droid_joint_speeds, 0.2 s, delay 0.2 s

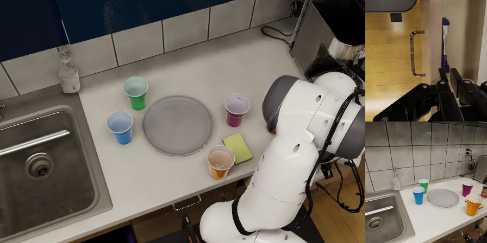R joints -47 23 -11 -142 39 163 -7, 228 -395 146, 11 4 -99, 99 1 11, 11. Camera -188 245 1427, 50 -19 -85, -35 -94 0

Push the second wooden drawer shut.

[-0.67, 0.36, 0.13, 0.26, 0.53, -0.46, -1.07, 1.00]
